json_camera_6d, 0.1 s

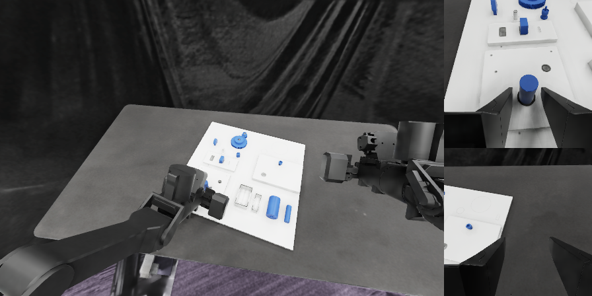R 318 42 471, 9 -12 99, 99 10 -8, 46. L -53 121 577, 32 -12 94, 91 31 -27, 30. Camera 555, -1 -64 -77
{"right": {"position": [0.318, 0.042, 0.471], "rotation": [0.093, -0.988, -0.125, 0.991, 0.104, -0.079], "gripper": 0.046}, "left": {"position": [-0.053, 0.121, 0.577], "rotation": [0.264, -0.942, -0.207, 0.911, 0.314, -0.268], "gripper": 0.030}}

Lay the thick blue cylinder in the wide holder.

{"right": {"position": [0.270, 0.068, 0.478], "rotation": [0.154, -0.987, 0.043, 0.988, 0.153, -0.018], "gripper": 0.047}, "left": {"position": [-0.054, 0.117, 0.568], "rotation": [0.259, -0.942, -0.214, 0.912, 0.312, -0.266], "gripper": 0.030}}
